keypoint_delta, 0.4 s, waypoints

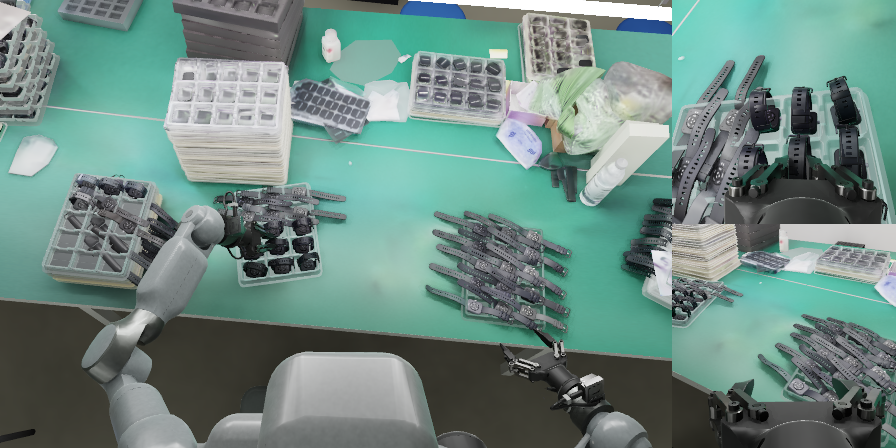R 432 1191 283, -31 59 75, 93 0 38, 89. L -152 1360 590, 55 81 23, 14 18 -97, 20. Camera 1414, 1 90 43, 100 -1 0

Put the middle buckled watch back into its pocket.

L500507498498496519503503480
